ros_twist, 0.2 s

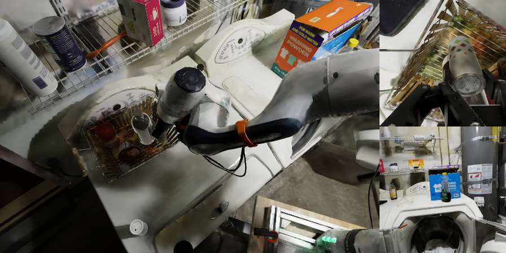R 728 -170 126, 36 -5 -93, 14 99 0, 41. Camera 508 154 782, 16 -48 -86, -95 -31 0

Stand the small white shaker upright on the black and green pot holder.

twist: {linear: {x: -0.069, y: -0.024, z: 0.147}, angular: {x: 0.02, y: 0.00, z: 0.07}}
gripper: {position: 0.000}
